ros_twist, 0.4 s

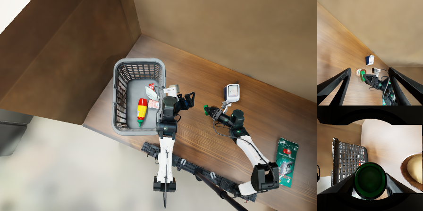R 373 112 141, 21 89 -42, 8 -44 -89, 68. L 348 281 349, 86 -27 -43, 18 -63 75, 82. Camera 92 328 1199, 17 7 -98, 41 -91 0

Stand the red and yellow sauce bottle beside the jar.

right_twist: {linear: {x: -0.004, y: 0.028, z: -0.019}, angular: {x: -0.31, y: -0.23, z: 0.00}}
right_gripper: {position: 0.028}
left_twist: {linear: {x: -0.034, y: 0.090, z: 0.028}, angular: {x: -0.35, y: 0.26, z: 0.55}}
left_gripper: {position: 0.082}
